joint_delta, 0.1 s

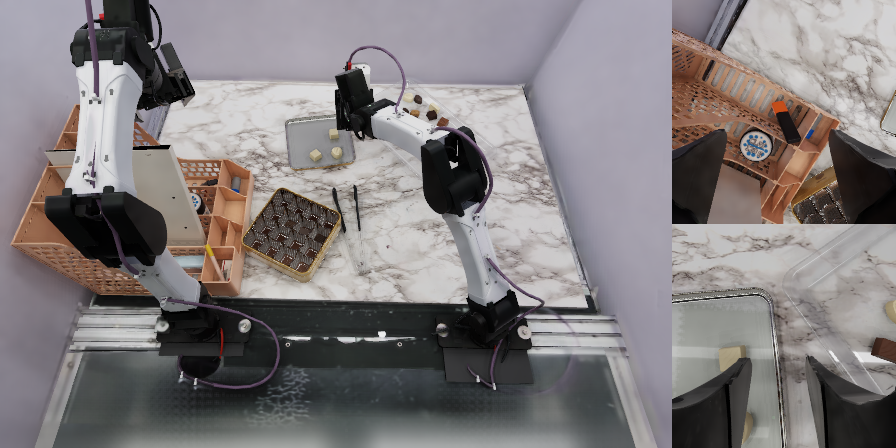R joints 32 138 115 -15 20 16, 561 -19 71, 80 9 -59, 10 -99 -1, 43. L joints 4 94 110 -68 -16 -20, 373 377 293, 55 33 -77, 52 -86 0, 86. Camera -189 15 839, 48 1 -88, 2 -100 0

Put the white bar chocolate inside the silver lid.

R435420421561310332501 L500500500500500500501
